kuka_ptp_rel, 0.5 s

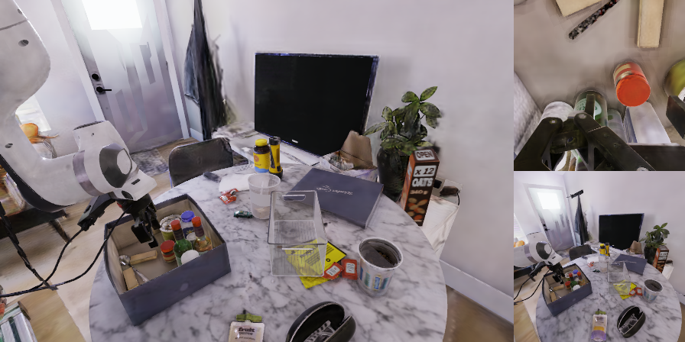R joints 22 9 -2 -154 -35 168 91, 384 161 113, 12 -8 -99, 59 81 1, 71. Camera 179 -436 601, 65 59 -48, 64 -76 -7

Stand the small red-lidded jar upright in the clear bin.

PTP_REL {A1 0.23, A2 0.08, A3 -0.24, A4 0.02, A5 -0.12, A6 0.10, A7 0.13}
GRIP(70.3)
